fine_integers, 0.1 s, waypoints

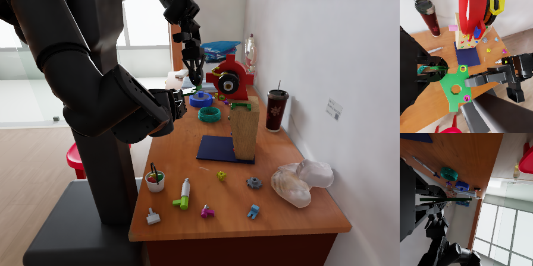R 261 127 192, 16 98 -13, -20 16 97, 10. L 332 189 223, 11 -37 -92, -89 37 -25, 5. Camera 307 -780 552, 3 86 -51, 100 -4 -1
26135,12741,19187,-722,21868,18776,1003,33211,18933,22337,16012,-25050,5722,509

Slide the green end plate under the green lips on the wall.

26135,12741,19187,-714,21862,18799,0,33256,18932,22361,16024,-25028,5704,2076
